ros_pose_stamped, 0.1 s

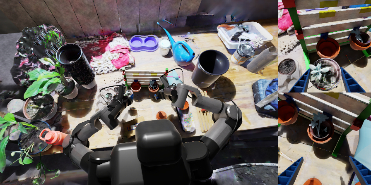R 423 -147 161, 47 18 -86, 37 -93 0, 92. L 430 81 168, 72 -39 -58, -39 -91 12, 54. Camera 19 30 1137, 39 -2 -92, -9 -100 -2
right_pose: {position: {x: 0.4233, y: -0.1475, z: 0.1607}, orientation: {x: -0.948, y: -0.180, z: -0.256, w: 0.048}}
right_gripper: {position: 0.0915}
left_pose: {position: {x: 0.4302, y: 0.0807, z: 0.1679}, orientation: {x: 0.874, y: -0.153, z: 0.438, w: 0.144}}
left_gripper: {position: 0.0544}

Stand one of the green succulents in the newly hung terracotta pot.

right_gripper: {position: 0.0921}
left_pose: {position: {x: 0.4785, y: 0.0360, z: 0.1769}, orientation: {x: 0.865, y: -0.049, z: 0.498, w: 0.034}}
left_gripper: {position: 0.0130}
